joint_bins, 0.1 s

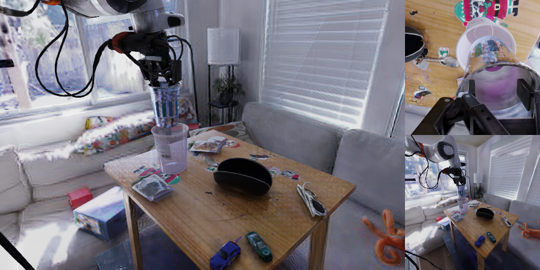R joints -3 -8 15 -104 2 108 1, 553 130 255, 21 5 -98, -20 98 1, 56. Camera 125 -460 415, 64 66 -38, 71 -70 -2

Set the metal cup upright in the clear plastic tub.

128 128 128 128 128 128 128 164
